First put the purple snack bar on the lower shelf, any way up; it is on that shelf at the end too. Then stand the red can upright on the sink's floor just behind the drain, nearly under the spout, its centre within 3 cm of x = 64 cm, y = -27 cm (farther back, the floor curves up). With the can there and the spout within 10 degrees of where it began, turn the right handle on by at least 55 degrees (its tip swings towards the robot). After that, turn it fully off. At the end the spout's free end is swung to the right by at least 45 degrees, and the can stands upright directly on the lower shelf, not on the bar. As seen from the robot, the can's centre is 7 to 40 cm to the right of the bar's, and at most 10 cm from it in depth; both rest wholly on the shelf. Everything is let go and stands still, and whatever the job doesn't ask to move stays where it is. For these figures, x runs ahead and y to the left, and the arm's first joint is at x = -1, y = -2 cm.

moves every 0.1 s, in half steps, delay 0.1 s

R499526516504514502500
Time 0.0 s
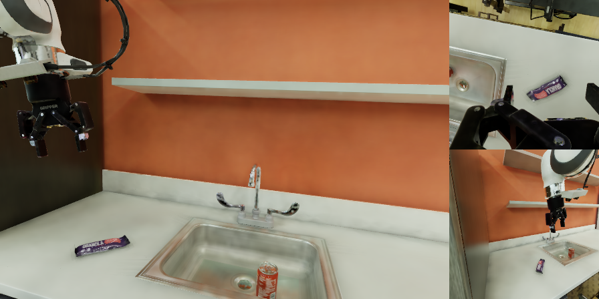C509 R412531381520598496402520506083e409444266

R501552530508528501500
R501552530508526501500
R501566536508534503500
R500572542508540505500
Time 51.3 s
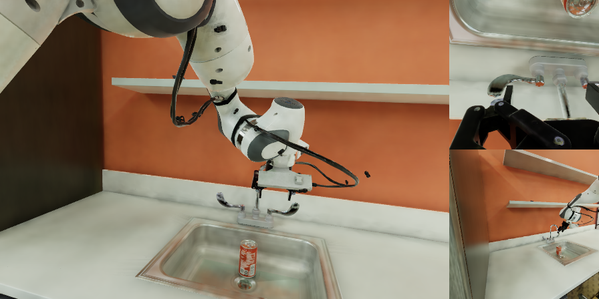C509 R542571441509587549401502515083e468465330

R435546449502538498500
R437546447502540498500
R444540451502538498500
R441544449504540498500
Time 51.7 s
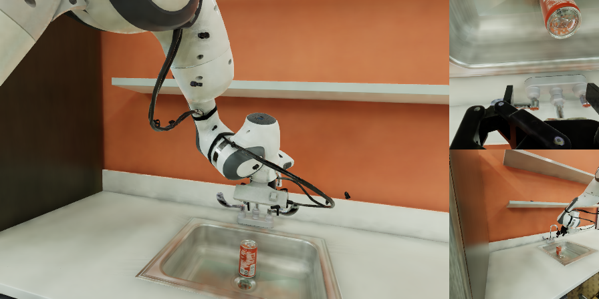C509 R533581436517587546406501533083e463463334

R442542451504540498500
R446538453504538498500
R460522459504528498500
R469516465504524496500
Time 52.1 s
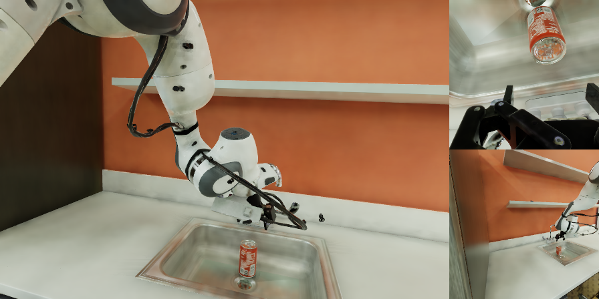C509 R525590432524587543413500549083e458463339

R477512466504522496500
R481514466504522496500
R479514470504518496500
R482514473504516496500
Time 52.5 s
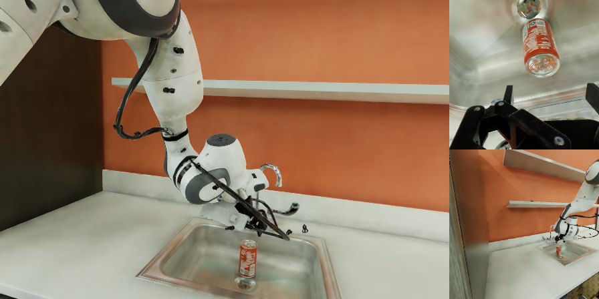C509 R522593430528587541418500557083e455464342

R486514475504514496500
R490512475504514496500
R490512475504514496500
R490512475502512496500
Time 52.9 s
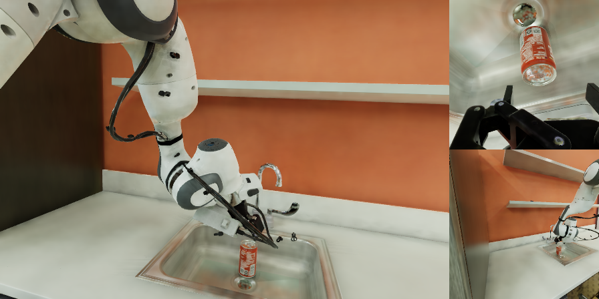C509 R519595429530586541420499560083e454464343

R492508479502510496500
R494502480502508496500
R498498482502506496500
R500496482502506496500
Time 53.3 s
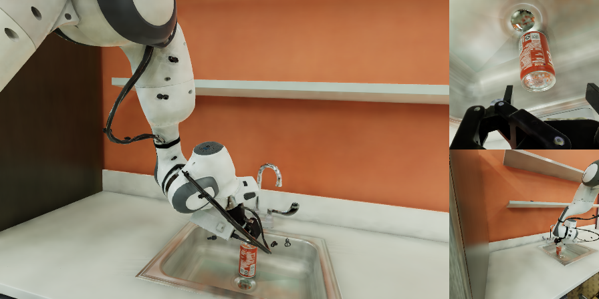C509 R518597428532586540422499563083e454465345

R500496482502506496500
R500496482502506496500
R499498484
R497498488
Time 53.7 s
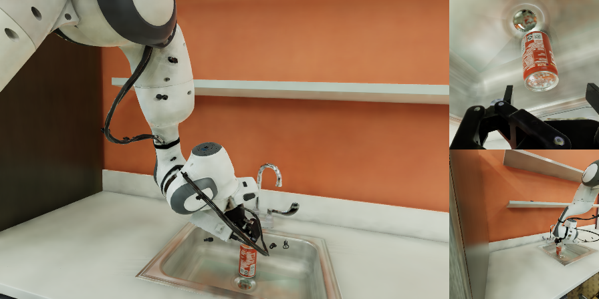C509 R518597427533585540424499565083e453465345

R495496494
R496494498
R498494500
R498494500
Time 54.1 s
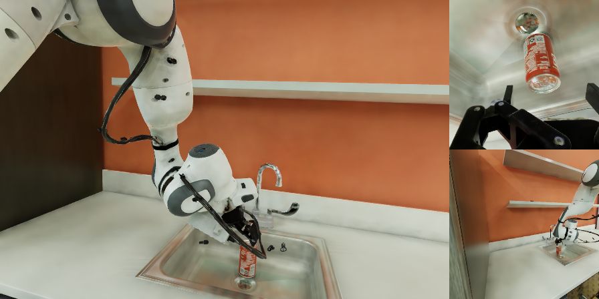C509 R518598426535585540425500566083e453465345

R500494500
R500494500
hold
hold
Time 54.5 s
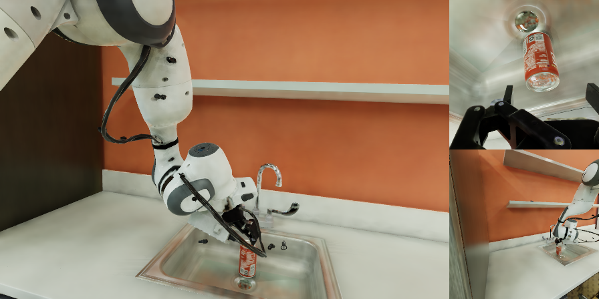C509 R518597426535585540424500565083e453465345

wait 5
R509528511
R518554523
R520556524
R531576537
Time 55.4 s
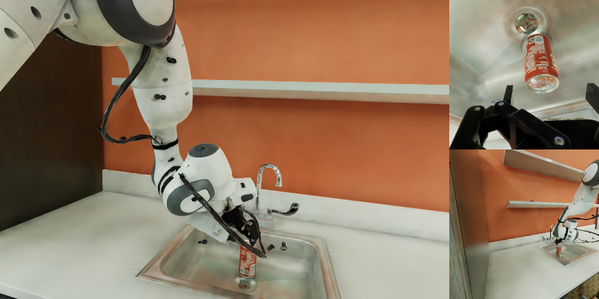C509 R518598426534585540424500565083e453465345

R540588547
R538574545
R540568543
R538560543
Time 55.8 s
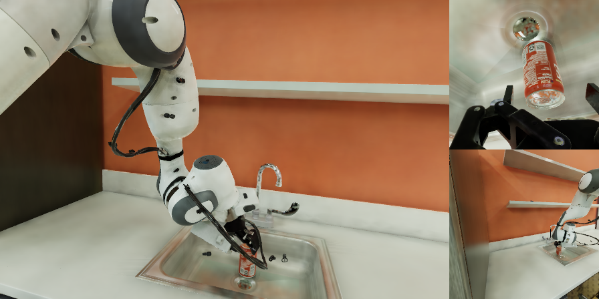C509 R520607429533586539425499566083e457472349

R538552543
R538548541
R533538533
R528530526
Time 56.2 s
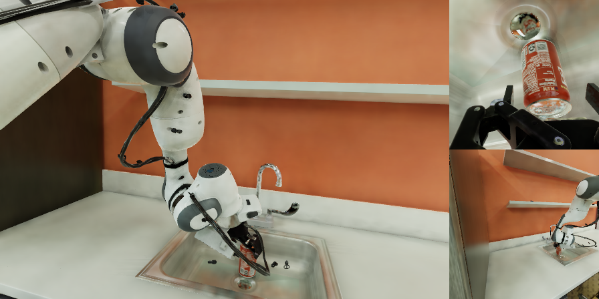C509 R523612433533586539425499566083e459478352

R522524518500496496460
R517520515500496496460
R515518513500496496460
R515518513500498498460
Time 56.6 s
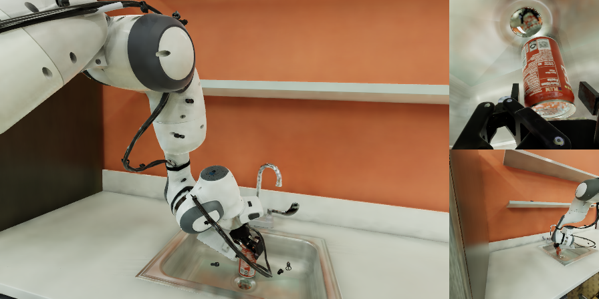C509 R524613434534585540425499566070e460480353

R513518511500498498460
R507518507500500500460
R504518504500502500460
R502520502500502500460
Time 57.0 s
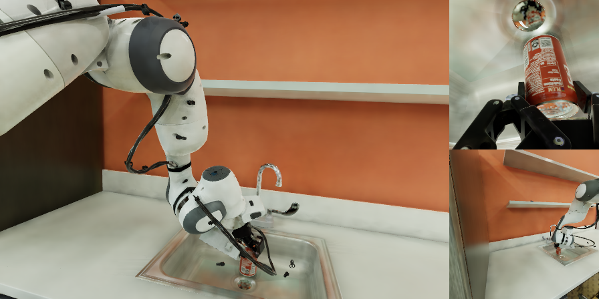C509 R525613435534585540424500564057e460481353

R500520502
R500520502
R500520502
R500520502
R497474494
R495428488
R488382483
R480340478
R472360478
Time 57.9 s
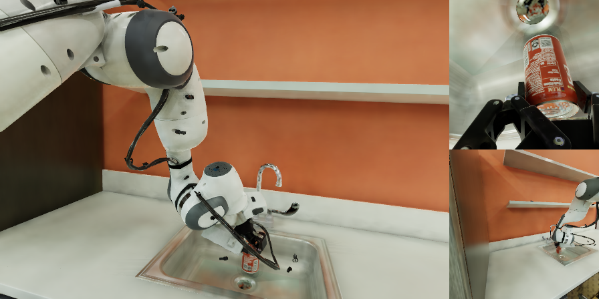C509 R527608435535585540423502564057e458477352

R458354474501502506490
R449354468499502506490
R441344471499500506490
R434330476501498506490
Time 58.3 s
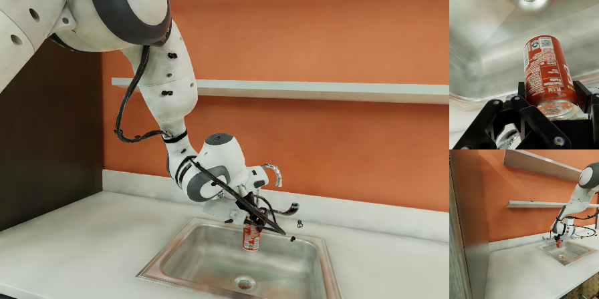C509 R526589435534585540421503562057e449465347

R440370479503500506490
R438372477503500506490
R440372475501498506490
R438358477501496506490
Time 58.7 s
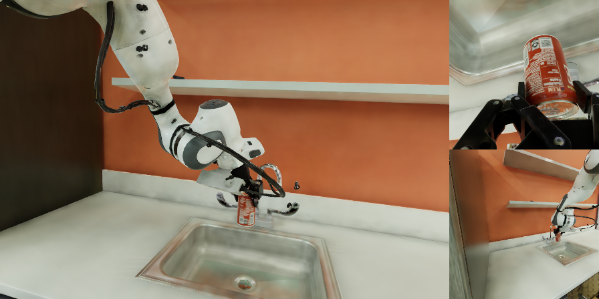C509 R520569435533585540419503559057e438454339

R432342482503496506490
R426334482503496508490
R424334481503496508490
R424338481503494510490
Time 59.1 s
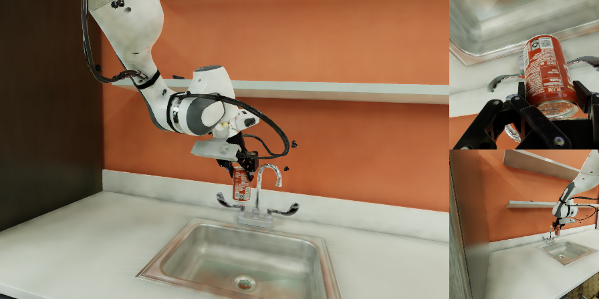C509 R516551436532586540417505556057e432446330

R428340482505494508490
R431340488505494508490
R435338494505494506490
R436336498505494506490
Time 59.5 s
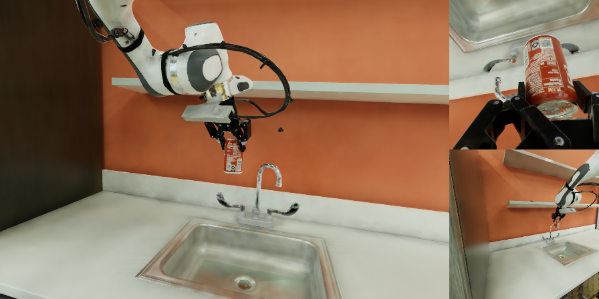C509 R507527434528587541414504551057e429440312

R436336502505492506490
R436336504503492506490
R436338504502492504490
R438338505502492502490
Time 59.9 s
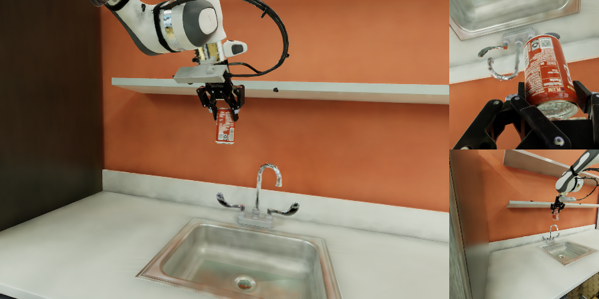C509 R501507434525587542412502548057e428439302

R440338507502492502490
R445338517502494502490
R450338524502494502490
R457340540
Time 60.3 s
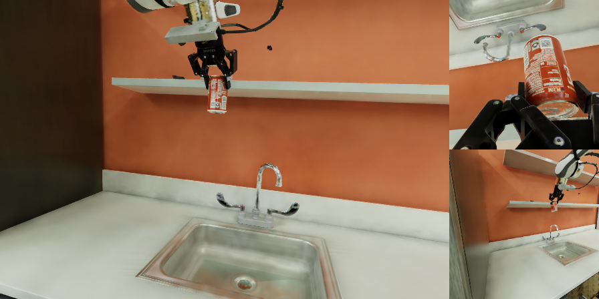C509 R493482435523588543410502544057e427438299

R462342553
R468346571
R473350587
R481394576
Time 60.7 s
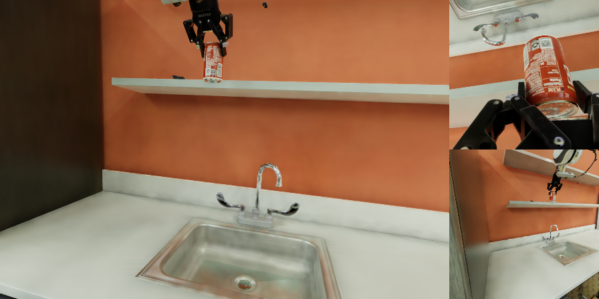C509 R489462437522587543410501543057e427438302

R487436561
R494470543
R498484526
R497484516502494502490
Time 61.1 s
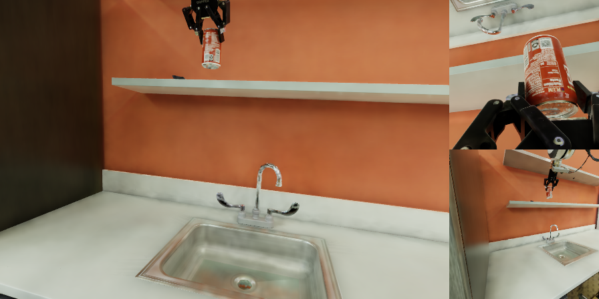C509 R487451445523588543410502544057e427441315

R495484508504496502490
R494488505
R494494501
R496500498
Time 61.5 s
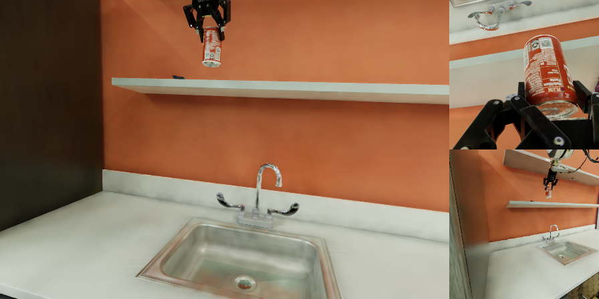C509 R487449446522587544409501542057e427441317

R496502498
R496504498
R498504498
R498504498
R498504498
R498504498
R498504498
R498502498
hold
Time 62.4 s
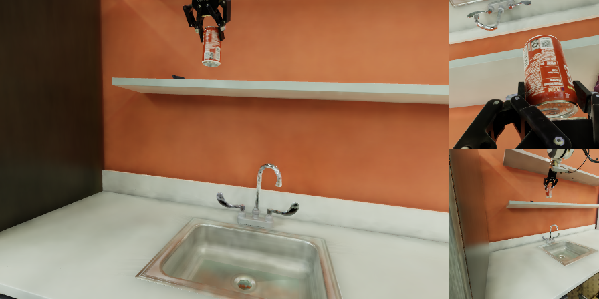C509 R487449447521587544409501542057e427441317

hold
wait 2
R508502527
R517506557
R522506570
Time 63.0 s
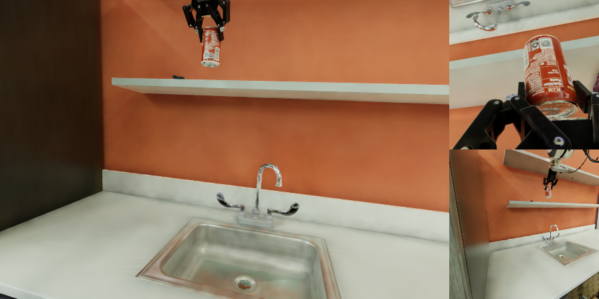C509 R486449447520587544409500542057e427442318

R532508594
R537508607
R537506601495500494490
R535512597495500494490
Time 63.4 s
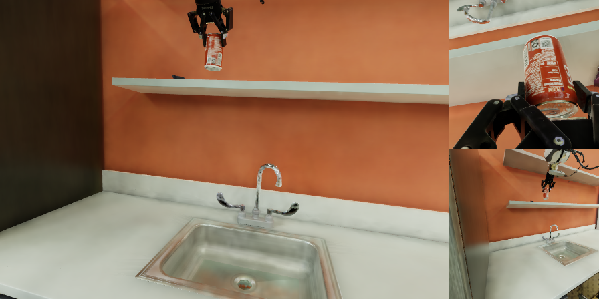C509 R488450455518587546409497542057e429444326

R532516594495500492490
R525524576497500492490
R517532563497500492490
R510540543497498492490
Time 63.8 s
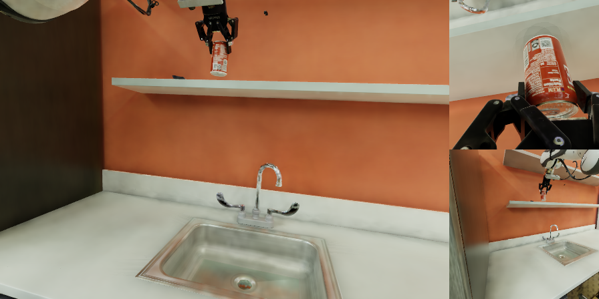C509 R493454467519587545409498542057e435455343

R502538528497498494490
R502522518
R499514512
R497506508500500496526
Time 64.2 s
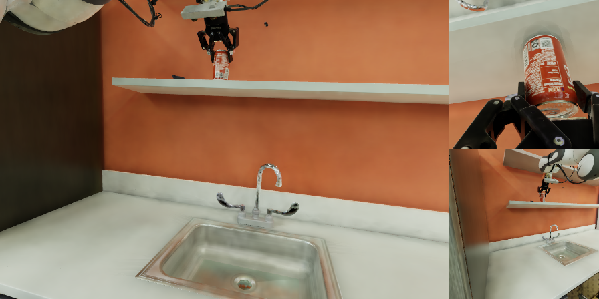C509 R495459471519588544409499542057e436458346

R495504506500500496526
R494504505500500496526
R494508505498500496519
R496510500498500496511
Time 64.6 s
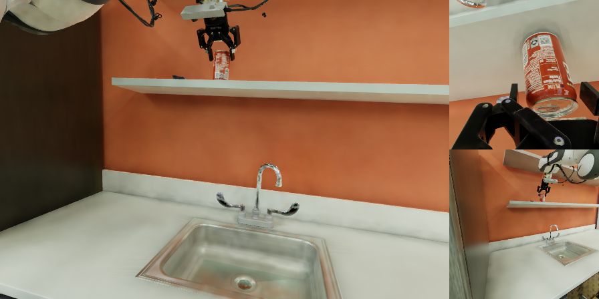C509 R494458472520587545409499542077e435457346

R502510498
R504506496
R503502494
R502500496
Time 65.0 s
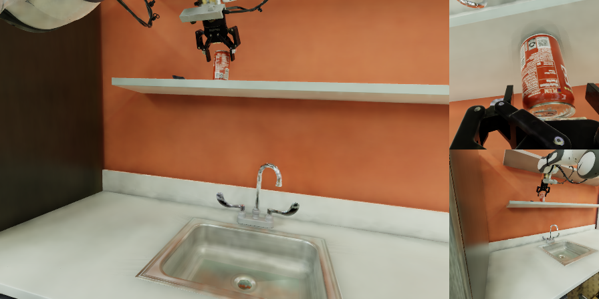C509 R494460472521587544409501542083e434457345

hold
hold
hold
hold
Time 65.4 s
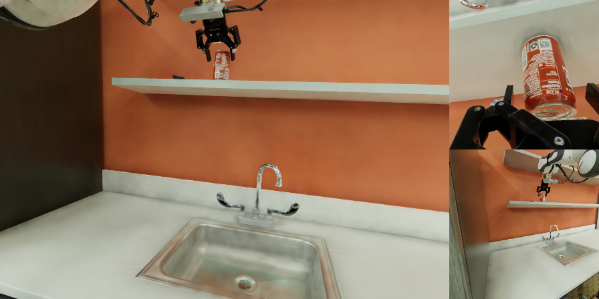C509 R494460471521587544409501542083e434456345

R494486476
R486474449
R483470443
R473464426
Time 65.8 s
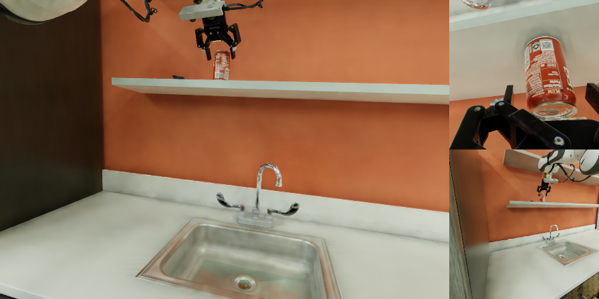C509 R494459470522587544409502542083e433455343

R471464418
R474474430
R472474428
R472476432
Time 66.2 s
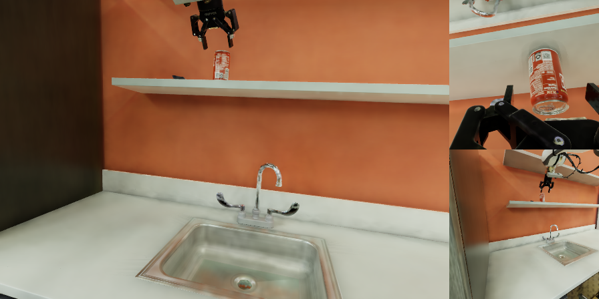C509 R491452459522587544409503541083e429447332

R474476436
R478484456
R481486462502504504500
R483488469500504504500
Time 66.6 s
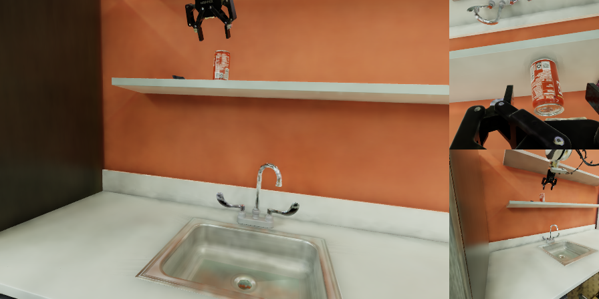C509 R489448450522587544408503540083e428443322

R484486473502506504500
R484484475502506504500
R486486477502506504500
R486486479502506504500
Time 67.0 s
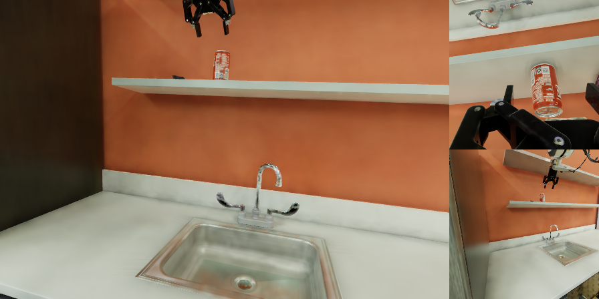C509 R487447446521587544408502540083e427441318

R486486481500506502500
R486486483
R487486485
R489490489500506504500
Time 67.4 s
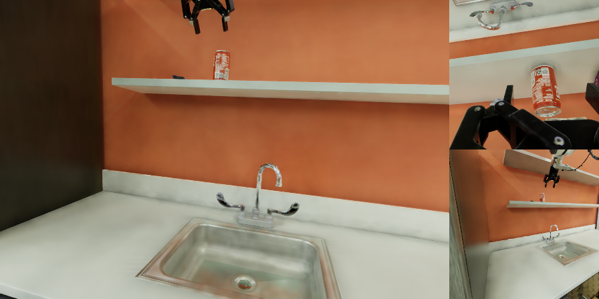C509 R487446443521587544408502540083e427441315

R491492491500506504500
R494494495500506504500
R494494497500506504500
R494494499500506504500
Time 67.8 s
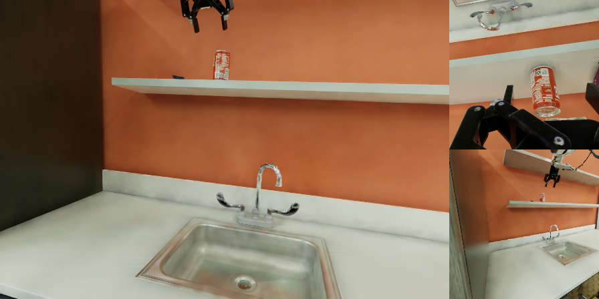C509 R486445442521587545408502539083e427440314

R494494499500506504500
R494494499
R496494498
R498494498
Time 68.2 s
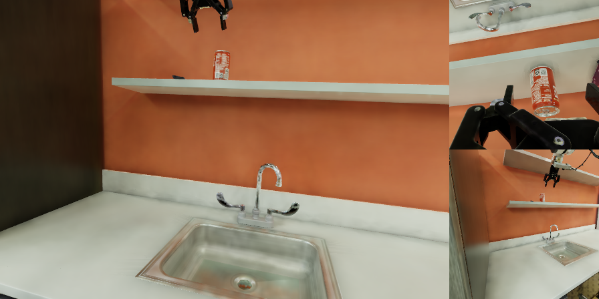C509 R485445442521587545409501541083e427440314

R502496498
R504496500
R506496501
R504498502
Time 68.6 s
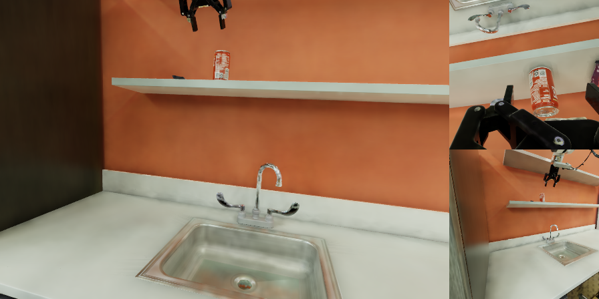C509 R485445441520587544409500542083e427440313

R504500504
R502502504
R503502506
R503502506
R502502504
hold
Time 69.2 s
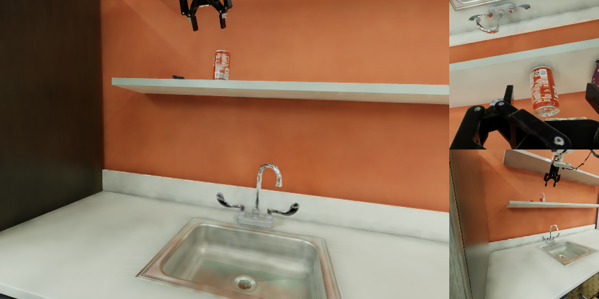C509 R485444441520587544409500542083e427440314

hold
hold
hold
hold
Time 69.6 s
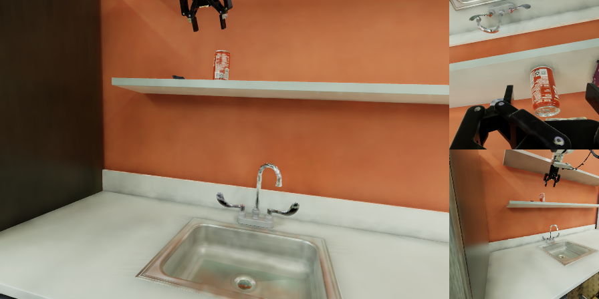C509 R485445442521587544409500542083e427440314

hold
hold
hold
hold
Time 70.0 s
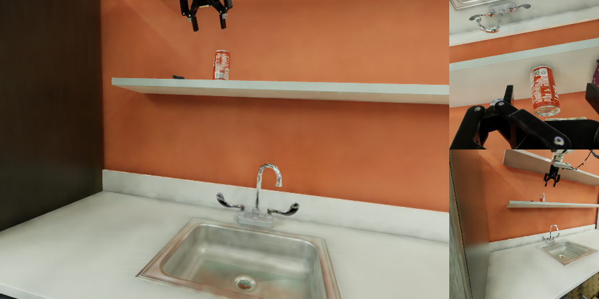C509 R485444442521587544409500542083e427440314

hold
hold
hold
hold
